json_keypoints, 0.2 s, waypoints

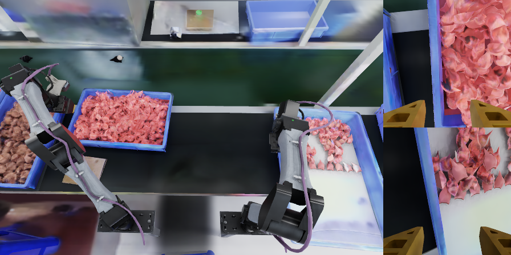R 247 -367 143, 12 -42 -90, -17 -90 39, 45. L 398 497 166, 29 -4 -96, -9 -100 2, 35. Camera -84 -27 894, 48 2 -88, 2 -100 -1
{"right": {"points": [232.5, -317.2, 251.4, 252.3, -337.9, 130.5, 241.0, -396.2, 155.8]}, "left": {"points": [363.7, 502.3, 280.3, 395.9, 469.8, 166.0, 400.6, 524.8, 165.0]}}

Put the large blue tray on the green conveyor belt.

{"right": {"points": [214.6, -310.0, 243.0, 213.7, -320.5, 119.0, 210.2, -382.0, 141.6]}, "left": {"points": [363.9, 502.5, 280.4, 396.1, 469.5, 166.1, 400.9, 525.5, 165.1]}}
